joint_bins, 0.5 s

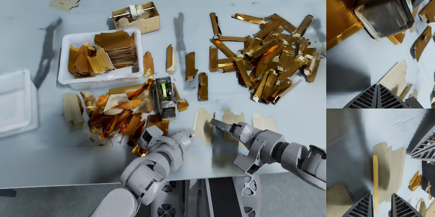R joints -72 -50 -49 -126 -69 3 45, 482 23 28, 57 50 -66, 13 73 67, 27. L joints 103 60 16 -134 -134 -8 42, 451 116 25, 58 -41 -71, 55 -44 71, 0. Camera 204 199 748, 42 2 -91, 3 -100 -1

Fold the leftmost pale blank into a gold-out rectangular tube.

128 128 128 128 128 128 128 58 127 126 132 132 131 129 125 0
